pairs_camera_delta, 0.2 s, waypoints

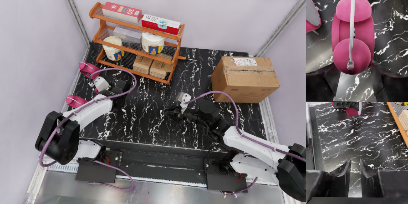R 65 43 773, -88 -28 38, 43 -80 41, 16. L -227 -21 895, -53 -23 82, 65 -73 22, 57. Camera 882, 1 -45 -89

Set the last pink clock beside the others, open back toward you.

R: position x=+0 y=+0 z=-1 rotation rx=-0.1 ry=-0.3 rz=+0.0 | L: position x=-29 y=-26 z=-4 rotation rx=+3.9 ry=-6.3 rz=-7.3 grip=-41
